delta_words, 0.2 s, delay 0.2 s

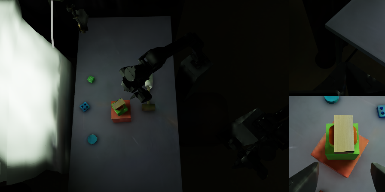R -71 1042 345, -48 81 -34, -57 1 82, 48. L 383 1028 12, -57 65 -50, -65 1 76, 0. Camera 1297, 0 95 30, 100 0 0

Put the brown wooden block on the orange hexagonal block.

done
